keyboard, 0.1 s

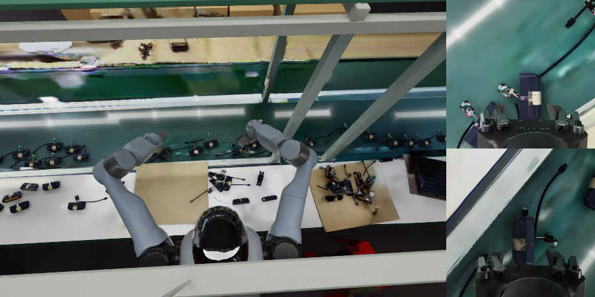R 134 1271 649, -14 98 15, -67 -20 71, 68. L -374 1274 609, -8 96 26, 82 21 -53, 67. Camera 1296, 1 89 45, 100 -1 0

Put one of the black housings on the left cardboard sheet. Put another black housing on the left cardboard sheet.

R> f8 x1 L> d1 f7 x1
